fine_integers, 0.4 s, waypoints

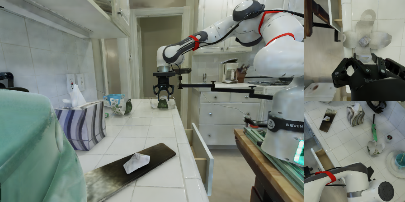R 458 -410 247, -1 19 -98, 100 0 -1, 64. Camera 428 550 450, 11 -97 -21, -99 -11 -2
45847,-41015,24674,-21141,-21180,-1971,6357

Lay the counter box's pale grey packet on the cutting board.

46032,-40391,25382,-20792,-21114,-2460,6936
